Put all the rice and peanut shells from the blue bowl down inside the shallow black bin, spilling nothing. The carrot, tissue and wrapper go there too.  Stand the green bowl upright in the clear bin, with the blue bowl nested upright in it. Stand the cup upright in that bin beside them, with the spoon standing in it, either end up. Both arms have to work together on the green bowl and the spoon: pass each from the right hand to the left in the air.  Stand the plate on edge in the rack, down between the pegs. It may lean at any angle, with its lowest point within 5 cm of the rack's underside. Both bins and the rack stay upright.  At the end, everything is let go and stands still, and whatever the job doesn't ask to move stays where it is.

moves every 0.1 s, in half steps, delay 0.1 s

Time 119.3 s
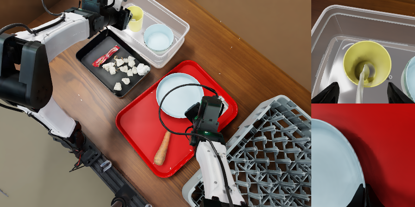C574 R543687301511583555567535434003 L475658385537567564587499451051

R504384513501500487498 L488432432506500500500
R507370524507500487498 L496448426503498500500
R513352530513500484498 L511476421499498501500
R519340532515498481498 L520490419496496504500
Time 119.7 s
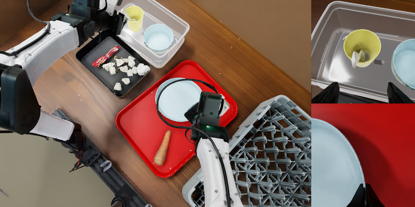C574 R543681296513589543567524430003 L472651374537568564587498451051

R526338522513498479498 L526498419496494504500
R530344512510496476498 L523498422497492506500
R540356500505496474498 L520500425497490506500
R548364491503496472498 L519502426497490506500
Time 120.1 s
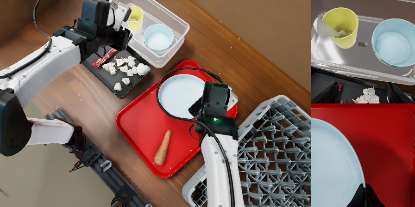C574 R546666295520591537569514429003 L477653360536572559587497450051

R556372482500496469498 L518502428496488504500
R565378477500498466498 L518504428496488504500
R573382471500498466498 L519502429496486504500
R576386465498498465498 L516504429497486506500
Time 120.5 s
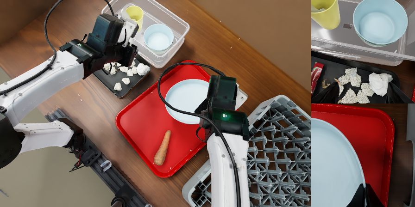C574 R551657289530592527571498430003 L482657347534577554587497450051

R576386462495498465498 L516504429499486504500
R575388461495498465498 L515504431499486504500
R575388461495498465498 L516502432497486503500
R575390455494498463498 L515502433497484503500
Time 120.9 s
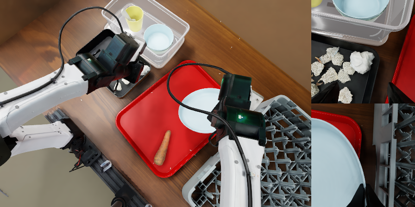C574 R561649282541590516571480432003 L487660333530581550587498451051

R574390453493498465498 L515504433499484501500
R573388451491498463498 L515504433499484501500
R574388450491498463498 L515504433499484501500
R573390448491498463498 L518504433499484501500
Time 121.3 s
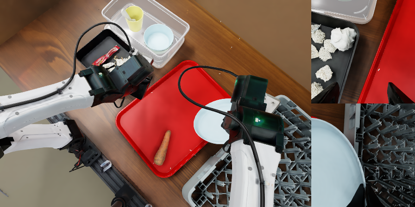C574 R571642274553585505568462437003 L491663319526585545588498452051

R573390446490498462498 L521504436500484500500
R572390444490498462498 L522506438499484501500
R570390440487498462498 L525504438500484500500
R569390439487498462498 L530500437500484500500
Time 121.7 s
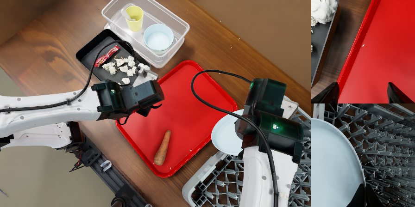C574 R581635267564577497562446443003 L493668306521589540589499454051

R569390436485498461498 L538492439501484496500
R567390434484498462498 L542490440500484494500
R566394430481500459498 L540492439500486494500
R571402422474502458498 L540494436500486494500
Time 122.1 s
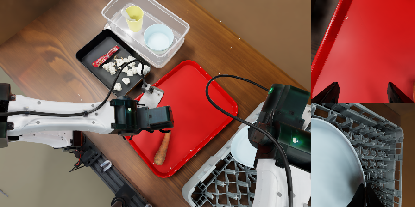C574 R589627261572569492556435449003 L496671294517592536590501456051

R560426424468502458498 L542496435499488493500
R553448426463500458498 L542496432499488493500
R532470442466502466498 L540498430497488494500
R514478452470502476498 L538498433496488496500
